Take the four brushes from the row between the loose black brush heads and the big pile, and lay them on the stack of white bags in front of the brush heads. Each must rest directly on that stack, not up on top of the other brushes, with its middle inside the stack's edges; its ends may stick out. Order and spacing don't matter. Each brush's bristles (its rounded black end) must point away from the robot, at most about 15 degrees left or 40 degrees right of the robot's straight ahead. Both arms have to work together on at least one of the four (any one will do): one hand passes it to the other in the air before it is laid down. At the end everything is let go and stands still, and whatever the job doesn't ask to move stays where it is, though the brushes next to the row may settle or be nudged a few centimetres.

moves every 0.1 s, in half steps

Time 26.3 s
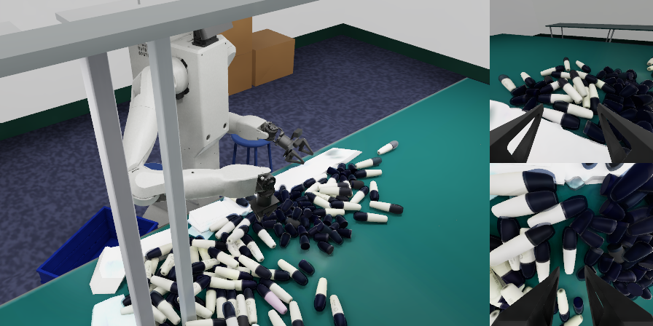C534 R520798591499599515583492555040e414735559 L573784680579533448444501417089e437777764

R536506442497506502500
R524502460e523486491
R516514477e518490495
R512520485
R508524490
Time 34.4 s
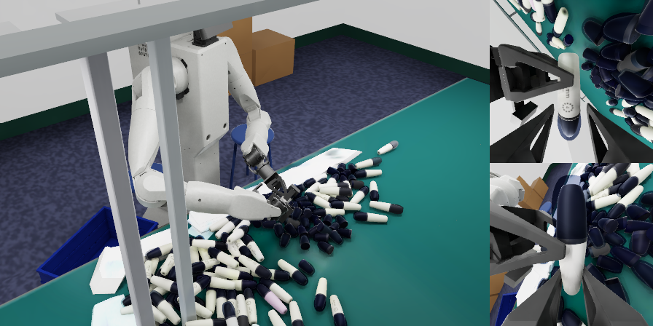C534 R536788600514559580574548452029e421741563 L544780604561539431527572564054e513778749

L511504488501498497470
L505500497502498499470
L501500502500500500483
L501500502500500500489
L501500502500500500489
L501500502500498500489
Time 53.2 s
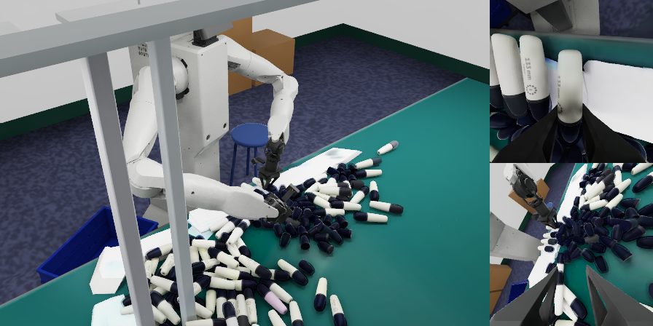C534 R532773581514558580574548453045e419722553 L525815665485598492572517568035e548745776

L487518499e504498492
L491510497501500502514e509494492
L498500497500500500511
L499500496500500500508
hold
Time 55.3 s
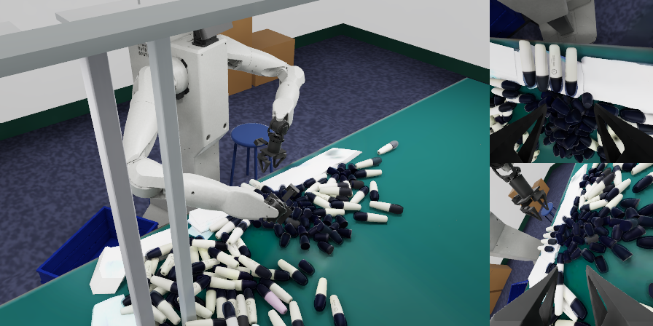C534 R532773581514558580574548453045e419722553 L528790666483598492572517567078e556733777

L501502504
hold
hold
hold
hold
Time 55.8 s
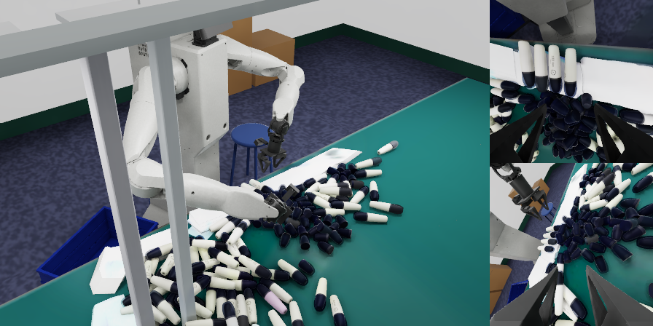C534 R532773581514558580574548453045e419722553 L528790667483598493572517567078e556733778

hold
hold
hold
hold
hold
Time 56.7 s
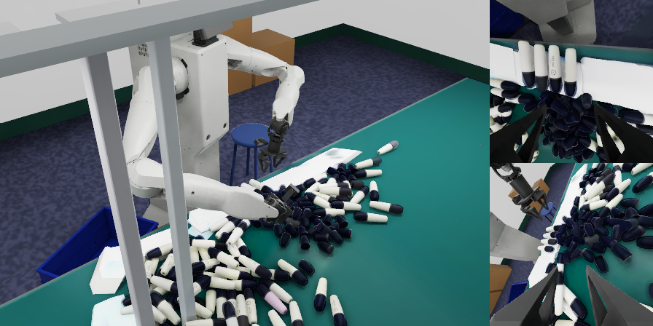C534 R532773581514558580574548453045e419722553 L528790667483598493572517567078e556733778

done
